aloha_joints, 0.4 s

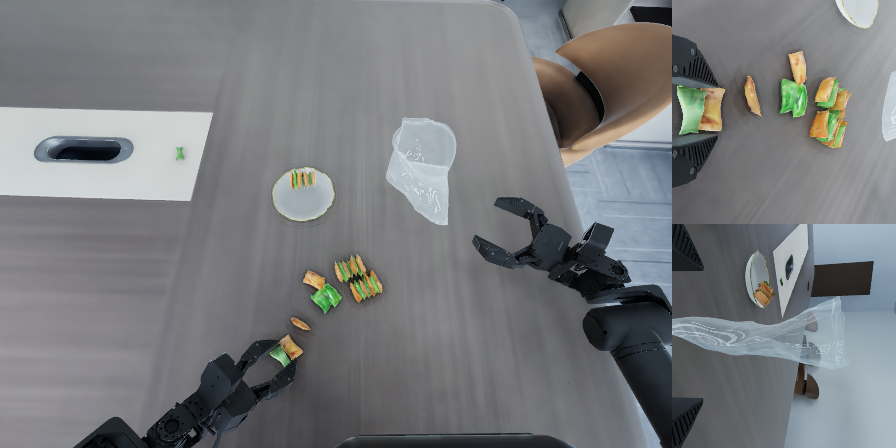R joints 9 -45 1 -89 -41 -9 52, 489 -268 95, 60 79 -16, 80 -60 0, 108. L joints 73 48 22 -156 26 31 -9, 213 161 33, 51 -49 -70, -69 -72 0, 45. Camera 161 54 756, 43 -1 -90, -2 -100 0
[1.275, 0.830, 0.382, -2.716, 0.445, 0.544, -0.157, 0.42, 0.165, -0.792, 0.009, -1.557, -0.707, -0.164, 0.902, 1.00]

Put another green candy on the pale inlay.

[1.118, 0.784, 0.580, -2.712, 0.679, 0.700, -0.183, 0.00, 0.165, -0.792, 0.009, -1.557, -0.707, -0.164, 0.902, 1.00]
